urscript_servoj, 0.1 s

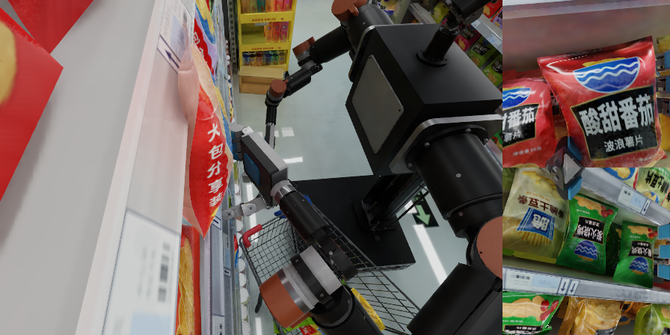R joints 130 -68 -141 -72 -64 -46 10, 456 -186 -380, 99 -10 -9, -13 -93 -33, 139, tips -101 -35 149, -161 -197 129, -134 -218 126, -104 -235 124. L joints -150 -55 -62 102 -94 -57 -71, 553 256 94, 94 33 -5, 32 -87 38, 107, tips -102 38 147, -136 174 142, -103 183 141, -71 192 140. Camera 484 542 583, -5 -56 -83, -100 9 0
servoj([2.2747, -1.1840, -2.4635, -1.2556, -1.1128, -0.7996, 0.1749]) # right
rq_move(6) # right
set_thumb([-0.101, -0.035, 0.149]) # right
set_index([-0.161, -0.197, 0.129]) # right
set_middle([-0.134, -0.218, 0.126]) # right
set_ring([-0.104, -0.235, 0.124]) # right
servoj([-2.6160, -0.9520, -1.0859, 1.7732, -1.6400, -0.9903, -1.2413]) # left
rq_move(67) # left
set_thumb([-0.102, 0.038, 0.147]) # left
set_index([-0.136, 0.174, 0.142]) # left
set_middle([-0.103, 0.183, 0.141]) # left
set_ring([-0.071, 0.192, 0.140]) # left

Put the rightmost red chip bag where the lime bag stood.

rq_move(4) # right
set_thumb([-0.101, -0.036, 0.149]) # right
set_index([-0.161, -0.196, 0.130]) # right
set_middle([-0.133, -0.217, 0.126]) # right
set_ring([-0.104, -0.234, 0.124]) # right
servoj([-2.6308, -0.9576, -1.0851, 1.7670, -1.6376, -0.9974, -1.2503]) # left
rq_move(75) # left
set_thumb([-0.102, 0.039, 0.147]) # left
set_index([-0.137, 0.174, 0.141]) # left
set_middle([-0.104, 0.184, 0.141]) # left
